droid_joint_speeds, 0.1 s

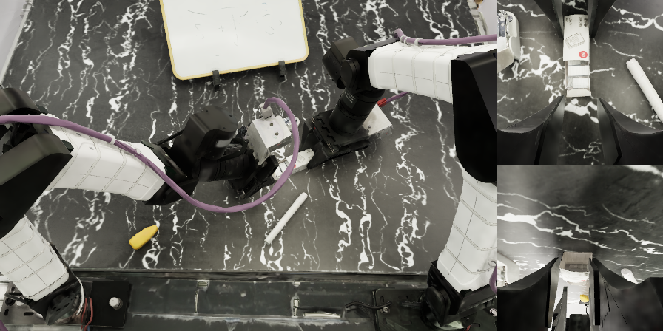R joints 22 113 71 -49 -13 86, 287 -113 13, -10 19 -98, -90 -44 0, 32. L joints -49 97 36 28 14 8, 241 -24 34, 36 -77 -53, -91 -42 0, 35. Camera -108 7 707, 47 0 -88, 2 -100 1

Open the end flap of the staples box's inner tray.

[0.00, 0.00, 0.00, 0.00, -0.02, 0.00, 0.67, 0.02, 0.01, 0.00, 0.00, 0.06, 0.01, 0.60]
